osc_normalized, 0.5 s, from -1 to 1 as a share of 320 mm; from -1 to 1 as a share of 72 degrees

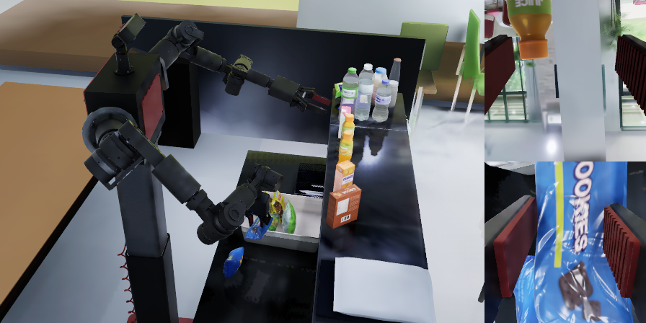R 387 -40 178, 1 35 -94, 94 -32 -10, 38. L 620 198 572, 94 -23 -26, 26 96 7, 63. Camera 488 -1562 1513, -8 82 -56, 99 10 0

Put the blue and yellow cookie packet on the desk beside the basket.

[0.164, -0.262, -0.352, 0.000, -0.085, -0.143, 0.17, 0.000, 0.000, 0.000, 0.000, 0.000, 0.000, -0.50]
